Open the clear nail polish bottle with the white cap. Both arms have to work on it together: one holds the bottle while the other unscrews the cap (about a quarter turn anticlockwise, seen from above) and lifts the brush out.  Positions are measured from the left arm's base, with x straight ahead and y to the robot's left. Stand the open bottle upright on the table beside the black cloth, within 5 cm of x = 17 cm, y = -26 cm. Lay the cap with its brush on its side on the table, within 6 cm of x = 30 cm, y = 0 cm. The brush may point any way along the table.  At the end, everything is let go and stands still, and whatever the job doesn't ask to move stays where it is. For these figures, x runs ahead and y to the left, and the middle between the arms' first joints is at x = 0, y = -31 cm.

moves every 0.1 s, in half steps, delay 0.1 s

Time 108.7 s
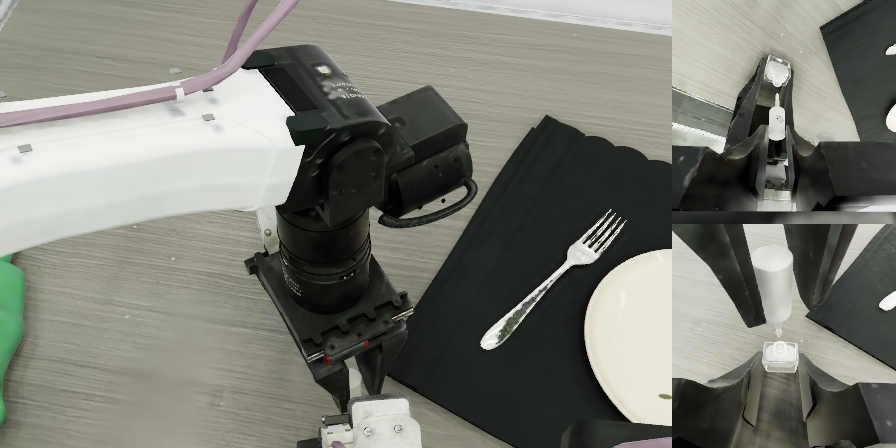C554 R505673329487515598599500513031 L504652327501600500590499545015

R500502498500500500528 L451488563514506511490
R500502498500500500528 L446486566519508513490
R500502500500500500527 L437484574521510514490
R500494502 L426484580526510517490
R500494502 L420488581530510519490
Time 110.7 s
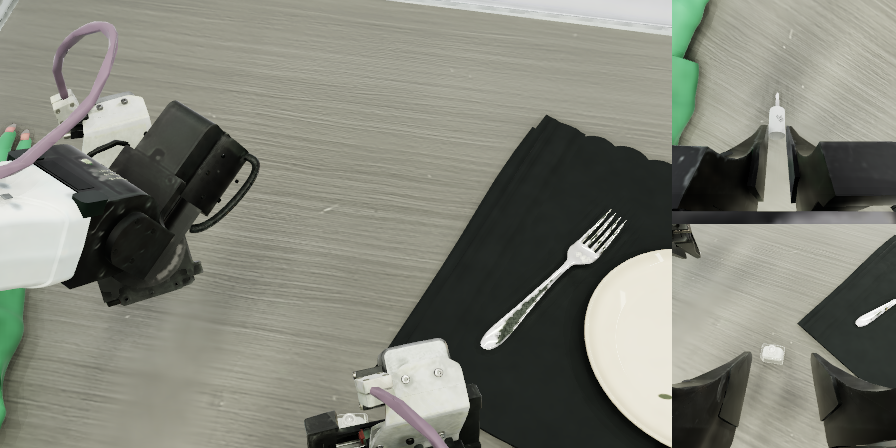C554 R511656325475529593597500526059 L458666362473572563593504536015

R547466501480486494500 L474504554568500523490
R536474499485486495500 L483500548569500521490
R520476500494492499500 L492496544565500520490
R509474504 L496492542563498518490
R502472508505500507500 L499480539558496513490
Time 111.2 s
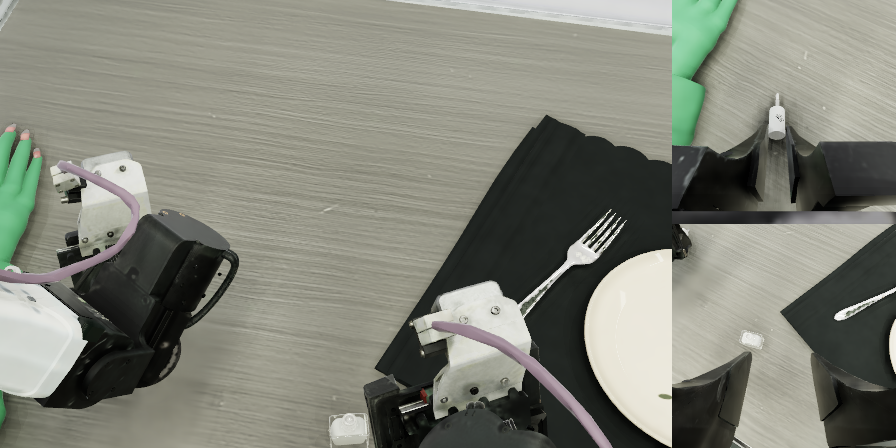C554 R519653324470543585594498534059 L452675365467547582594507533015

R500466512508502509500 L501476535551496508490
R499462515510504510500 L501484524535496503490
R499460516513506512500 L502496518523496502490
R497458517513506514500 L500500512515498501490
R497456517513508514500 L500506508509498502490
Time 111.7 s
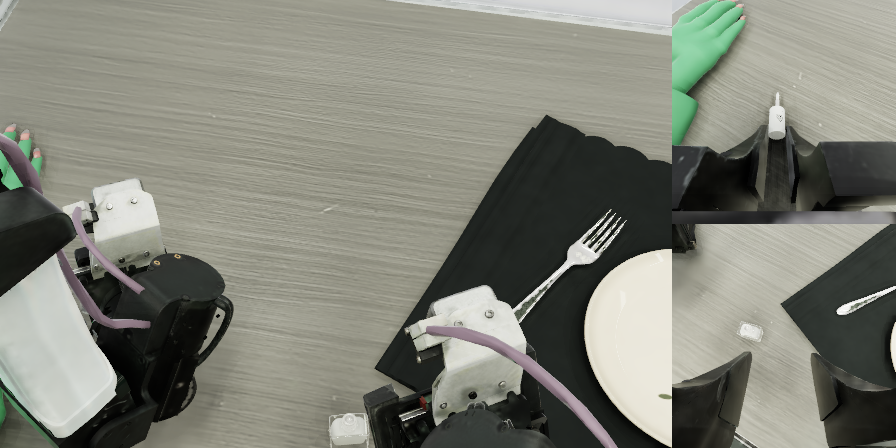C554 R519655323469547583593497537059 L452675370465526590594503535015

R498456519513508514500 L496506503505498503518
R498456519513508514500 L496506501503498505518
R498456519513508514500 L496506499501498506517
R496456519513508514500 L493506497499498506500
R496456519513508514500 L493506495497498507500
